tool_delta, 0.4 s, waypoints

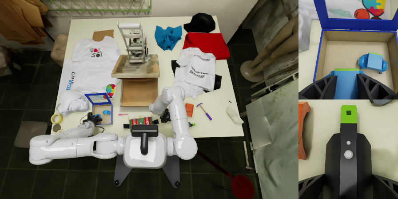R 141 1331 274, 41 91 -10, -24 0 -97, 58. L -463 1217 262, -7 81 58, 99 1 11, 30. Camera 1343, -1 95 32, 100 1 0

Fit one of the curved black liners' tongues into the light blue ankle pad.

R506502485499499500490 L498499499501500500470
